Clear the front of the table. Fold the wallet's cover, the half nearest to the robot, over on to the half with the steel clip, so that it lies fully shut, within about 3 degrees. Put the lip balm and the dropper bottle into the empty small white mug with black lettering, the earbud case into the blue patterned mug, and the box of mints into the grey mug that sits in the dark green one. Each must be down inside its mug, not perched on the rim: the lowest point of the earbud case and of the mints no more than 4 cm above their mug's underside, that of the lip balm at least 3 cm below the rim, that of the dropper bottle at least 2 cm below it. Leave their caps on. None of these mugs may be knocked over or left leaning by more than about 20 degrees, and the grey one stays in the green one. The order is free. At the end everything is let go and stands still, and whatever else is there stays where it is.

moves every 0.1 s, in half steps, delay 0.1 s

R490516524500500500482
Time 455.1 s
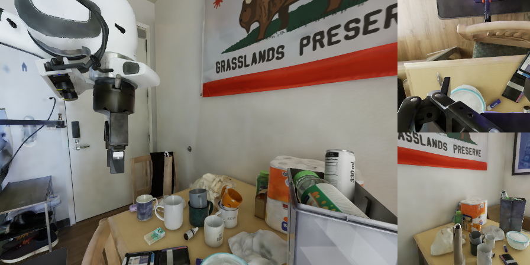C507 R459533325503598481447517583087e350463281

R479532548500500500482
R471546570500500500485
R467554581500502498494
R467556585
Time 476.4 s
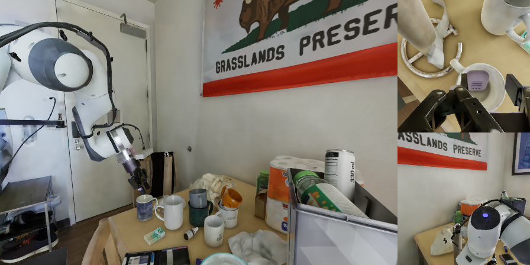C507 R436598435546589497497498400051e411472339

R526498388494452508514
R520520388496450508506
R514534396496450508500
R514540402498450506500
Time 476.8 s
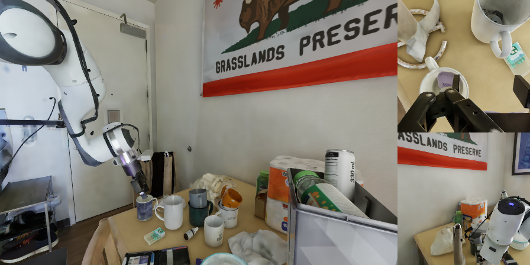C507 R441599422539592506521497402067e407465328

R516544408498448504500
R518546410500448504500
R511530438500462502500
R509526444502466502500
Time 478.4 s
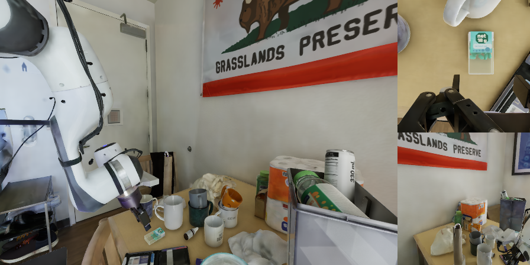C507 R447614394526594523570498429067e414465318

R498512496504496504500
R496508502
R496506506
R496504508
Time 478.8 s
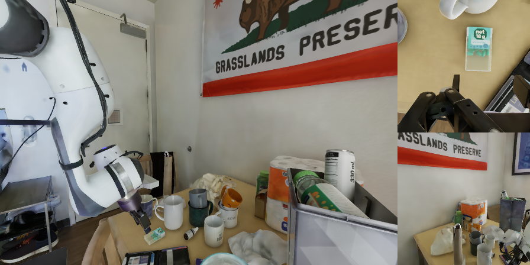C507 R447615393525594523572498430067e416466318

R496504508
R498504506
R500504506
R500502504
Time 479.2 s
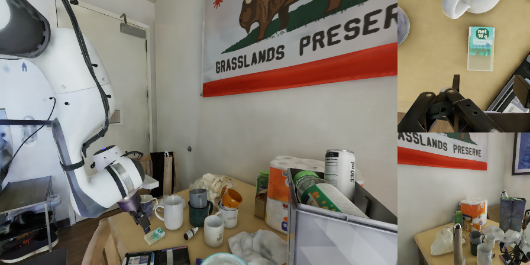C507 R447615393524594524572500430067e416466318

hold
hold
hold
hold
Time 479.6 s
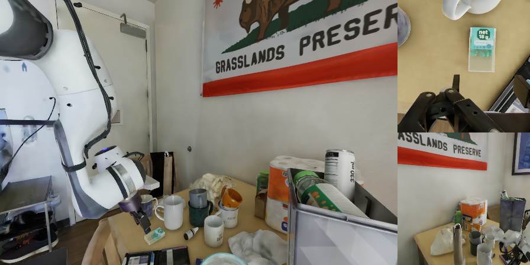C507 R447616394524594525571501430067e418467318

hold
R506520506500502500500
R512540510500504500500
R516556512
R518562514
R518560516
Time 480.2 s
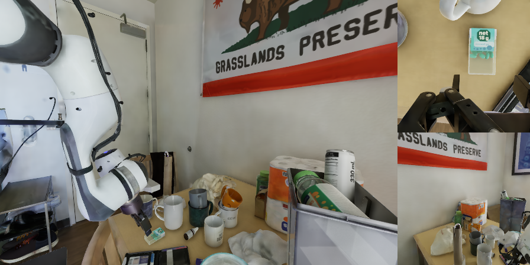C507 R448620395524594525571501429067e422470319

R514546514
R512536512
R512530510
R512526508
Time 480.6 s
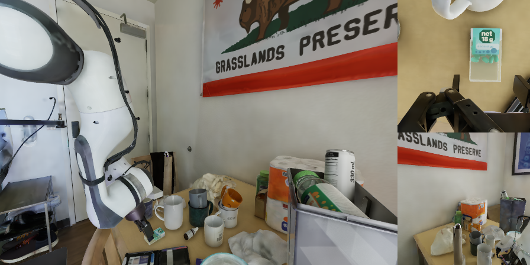C507 R449626396523594525571502429067e429475321

R512524508
R512524506
R512524506
R510522506
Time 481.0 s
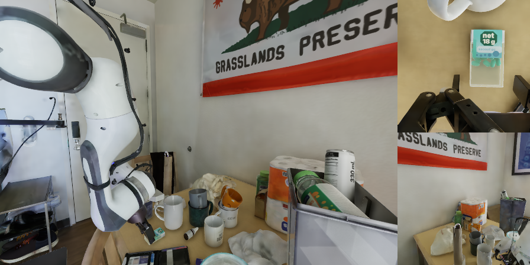C507 R450629397523594525571502429067e431478321

R510516504
R508510504
R506506502
R506504500
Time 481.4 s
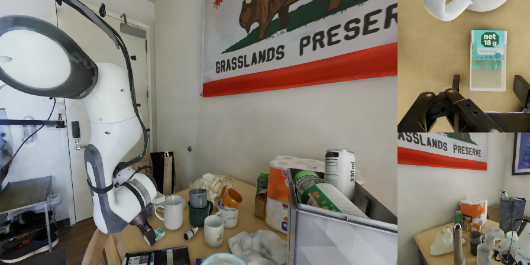C507 R451631397522594525570502429067e433479322

R506502500496502496500
R506502500496502496500
R504502500
hold
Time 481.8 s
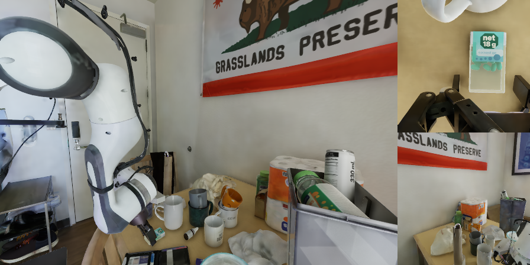C507 R451631398524594525571501429067e433479322

hold
hold
hold
hold
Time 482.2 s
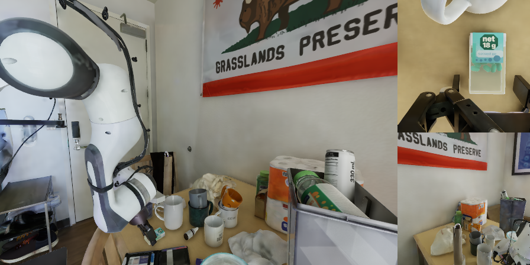C507 R451631398524594524570500428067e433479322

hold
hold
R500500498500498500460
R500500498500498500460
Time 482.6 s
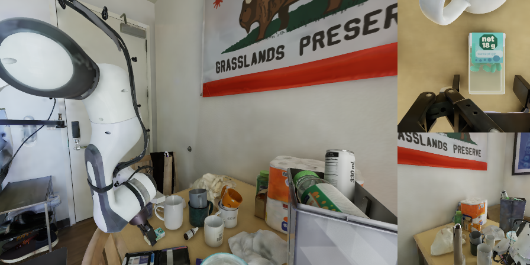C507 R451631398524594524569500428064e433479322

R500500498500498500460
R498500498500498500460
R498498498500500500460
R498498498500500500460
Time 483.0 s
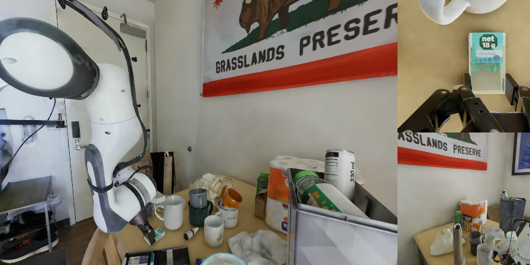C507 R451631398524594524570500428042e433479322

R498498498500500500460
R498498498500500500460
R498498498
R498498498
R498498498
R498498498
R498458498
R498418498
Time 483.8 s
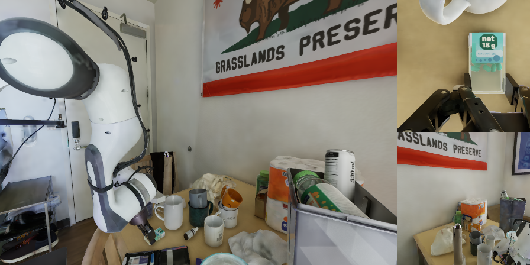C507 R451631398524594523570500428042e431478322

R504400494504506504490
R510394484506512504490
R514400474508518506490
R513410466508520508490
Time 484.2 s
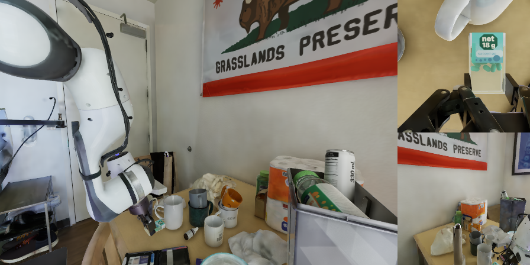C507 R452619399521595524566505425042e424471320

R513416464508522510490
R511418464508522512490
R509418464508520512490
R507420464506520510490
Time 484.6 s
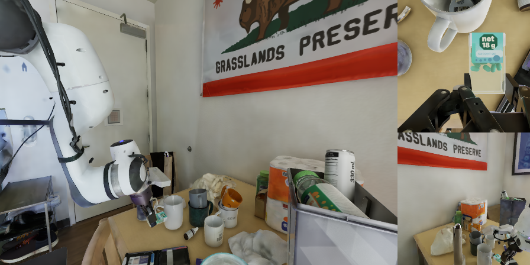C507 R454608396516595526556513418042e414464313

R511420458506520512490e433466415
R515420454504522512490e456478391
R519416456504524516490e476492368
R525404462506526518490e491504346
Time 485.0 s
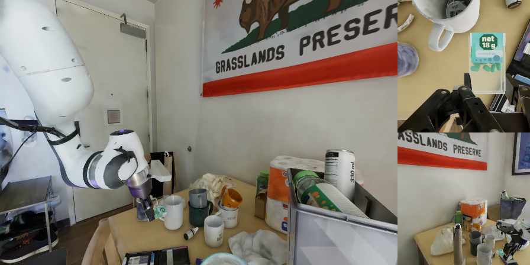C507 R454601391514596526549516414042e408461304

R539374455512534526490e501524296
R551344451517540534490e504546260
R549358469522534528490e508548292
R555378469524530524490
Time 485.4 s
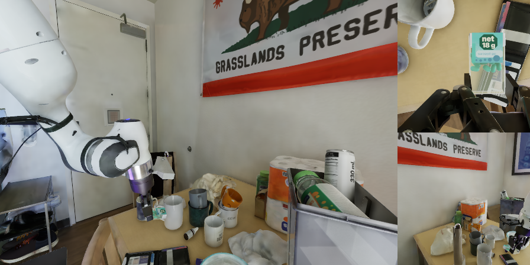C507 R457592383508597521536517408042e406461289

R551410461522526524490
R553434451516526524490
R545448467512520518490
R556460505510520518490
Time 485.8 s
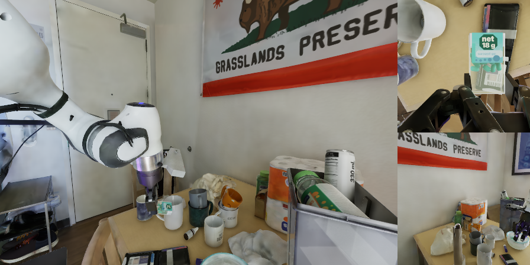C507 R464582374499596528518528406042e408467270

R565468541508522520490
R573474559504522522490
R573476579500522520490e577508569
R570478591496524520490e577506583
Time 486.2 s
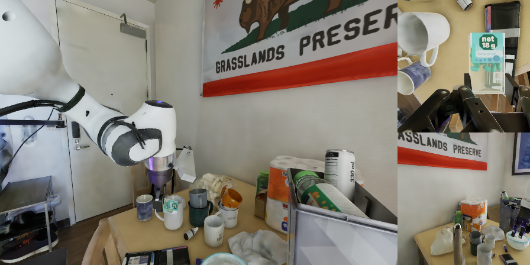C507 R469580378491594532507533406042e412470270

R566478599494526520490
R555478577494522514490
R555478575494524514490
R557478575492528516490
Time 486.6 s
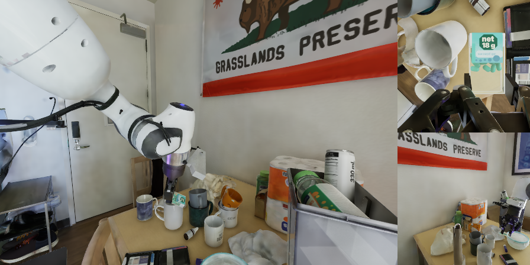C507 R474580392484593532493531405042e424472281

R559480583492532520490
R560480593492534522490
R556480601492536524490
R550482593494534522490
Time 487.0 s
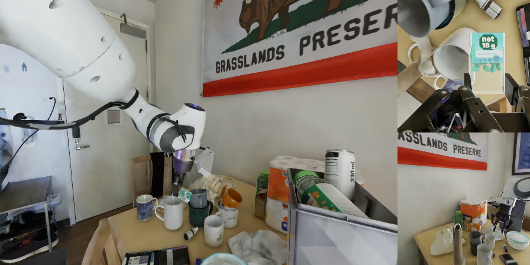C507 R479580402480593530479526406042e430474290

R548486593494538526490
R550488595496540528490
R545490579496536524490
R545492585496538526490
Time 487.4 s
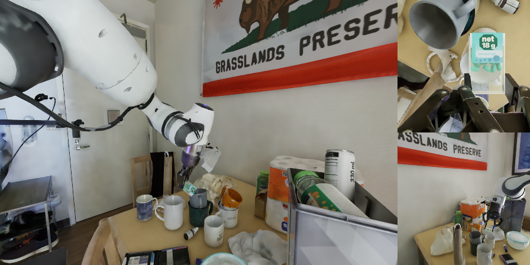C507 R485578416476592531459519411042e437479301

R545494587496542526490
R541494571496534522490
R539496569496534522490
R537496563496534520490
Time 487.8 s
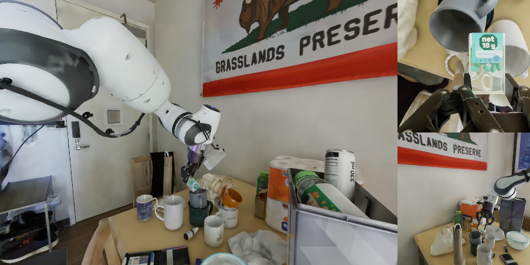C507 R488578426473591532444513418042e441485309

R537496561496534520490
R531498547498528516490
R529498541498524514490
R527498534498522514490
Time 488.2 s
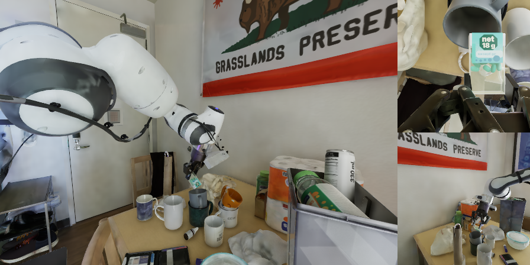C507 R491578433472589535433508426042e444489314

R525498532496522512490
R523498530496520512490
R522498528496518512490
R522498526498516510490
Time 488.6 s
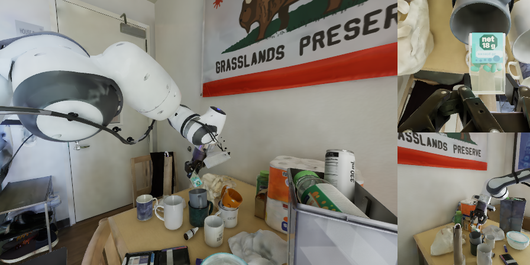C507 R492578437471589536427504431042e445491317

R524500524498516510490
R522500520498514510490
R520502514498512508490
R518500510498510506490
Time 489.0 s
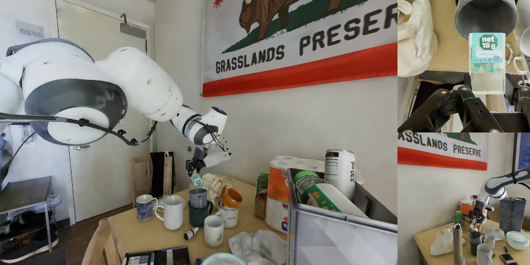C507 R493578439471588537424502435042e445492318

R516500508498508506490
R514500506498506504490
R514500504498506504490
R514502504498506504490
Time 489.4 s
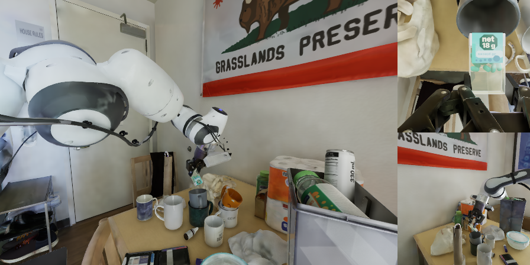C507 R494578440471588537423501436042e446493319

R512502504
R508502504
R504500502
hold
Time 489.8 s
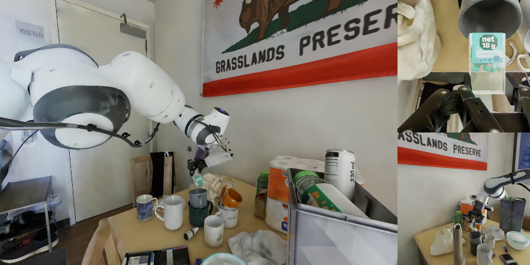C507 R495578440470588537422500438042e446494320

hold
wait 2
R498516496
R498532494
R500548490
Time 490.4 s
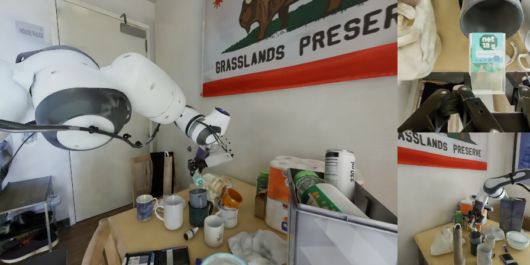C507 R495578440470588537422499438042e446495320

R502558488
R506562486
R510562484504498496490
R508544488504496494490
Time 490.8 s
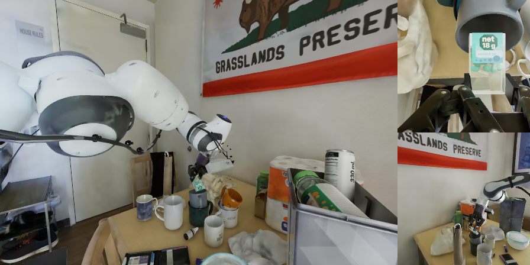C507 R496585438468587537421497439042e448497320

R508540486504496492490
R508536486502496492490
R508536484502496492490
R506528486502496492490
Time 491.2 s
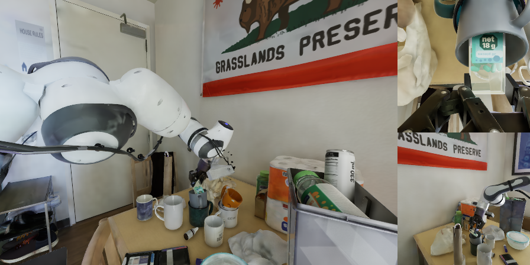C507 R497591437467587537421496439042e449500320

R504526488504496492490
R500526488504494492490
R500526488502494492490
R500526486502496492490
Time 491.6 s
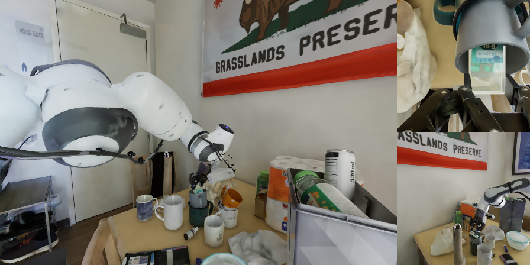C507 R497594436467587537421496439042e450501320

R500526486502496492490
R500524488504496492490
R500518488504496492490
R500514490504496492490
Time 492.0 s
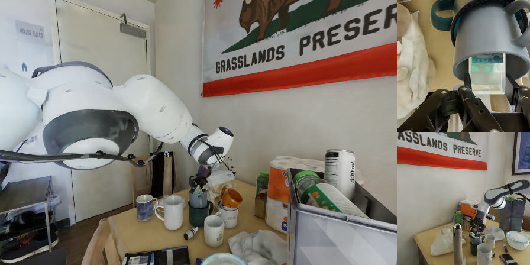C507 R497597436467587537421496439042e450502320

R502510490502496492490
R500508492502496492490
R500506492502496492490
R500506492502496492490
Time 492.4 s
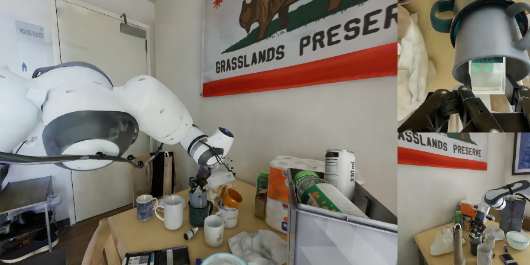C507 R497597436468587537421497439042e450502319

R498504492502496494490
R498500492
R498496494
R498494498
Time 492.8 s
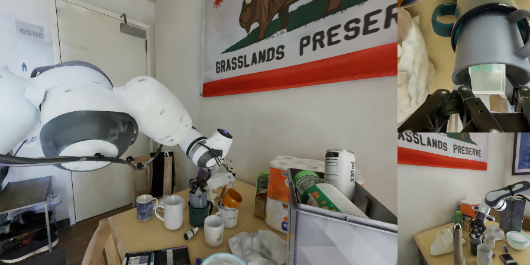C507 R497599435470588537422499437042e451502319

R498494500
R498496500
hold
hold
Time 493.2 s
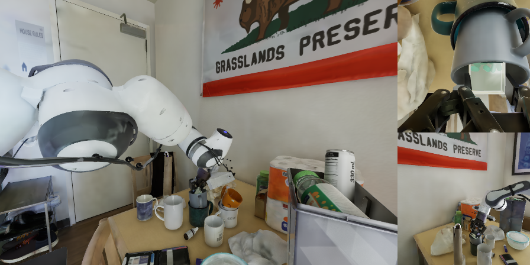C507 R497598435469587538422500437042e451501318

hold
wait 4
R500502498500500500514
R502502498500500500505
R502500498500500500505
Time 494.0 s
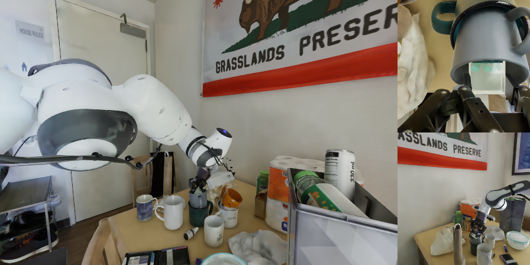C507 R497598435470588537422500437048e451501318

hold
hold
hold
hold
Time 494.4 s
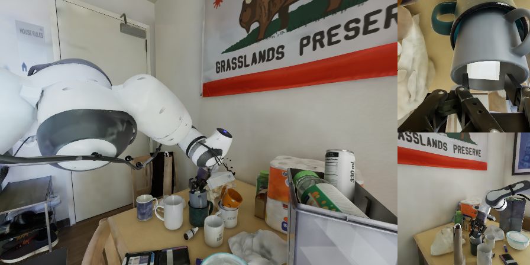C507 R497598434470588537422500437047e450501318

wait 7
R500460500
R500420500
R498410474496494490500
R497412446492488482500
R493436438490486480500
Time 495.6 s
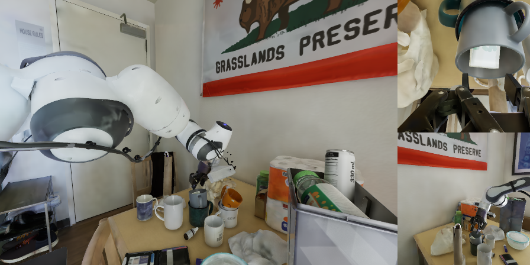C507 R499588433474589537423504436047e447495316

R491464416488482476495
R490484404486480474495
R492494410488480476500
R494498410488480472500
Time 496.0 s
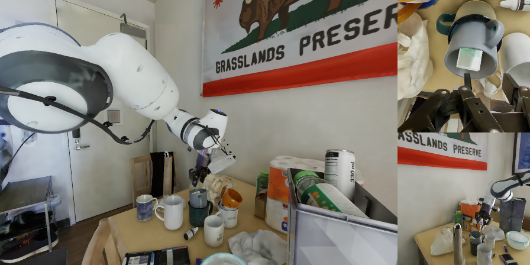C507 R499583421482594529430508429042e442486311

R494500408489478470500
R493498420488480472500
R493504416488480472500
R495510416487478470500
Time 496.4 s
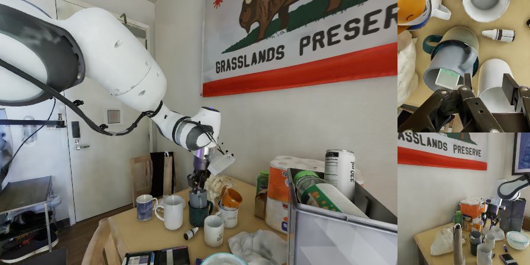C507 R499585408491597522439512422042e435478307

R495512426488480472500e444452489
R495522428486478472500e448458495
R497532426485476470500
R499532436484478472500
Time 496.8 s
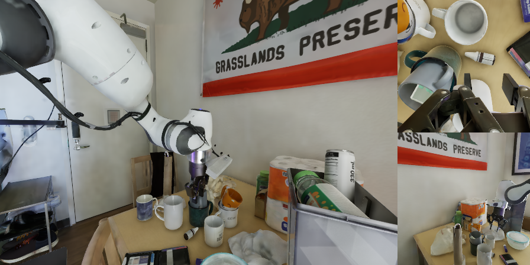C507 R500589396502599514449513415042e429473305

R499542440484478474500
R501550446484478474500
R501548458486480476500
R499558466484480476500
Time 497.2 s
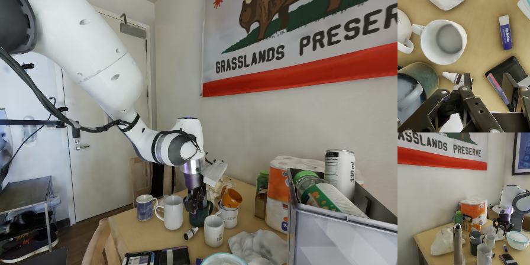C507 R500596385512599507459511410042e426470305

R498558476484480476500
R496556484484482478500
R496538500490488484500
R496532506494492488500
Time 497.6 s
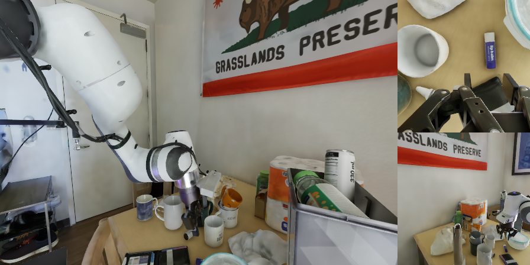C507 R500606377523597498471505405042e427471308

R500530510496492488500
R500532510496492490500
R498532512496492492500
R496530516498494494500
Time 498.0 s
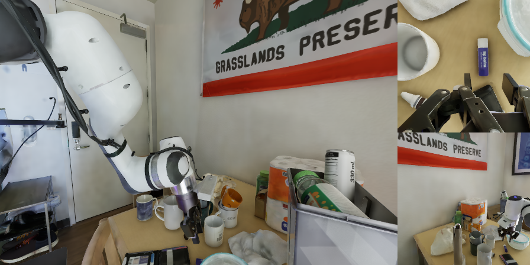C507 R501609374529596494475501403042e427471310

R498530520500496494500
R498530522500496494500
R496532522502496496500
R496534522502496496500
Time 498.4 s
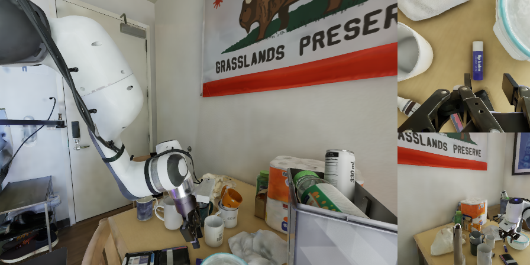C507 R501611372532594491477499403042e427472311

R496530526
R496524528
R495520532
R495516532
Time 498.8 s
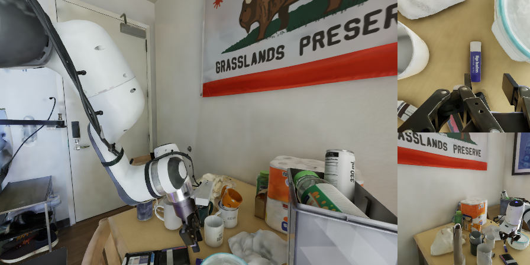C507 R501613371533594490478498402042e428473311

R495516532
R497516532
R498514528
R502510522
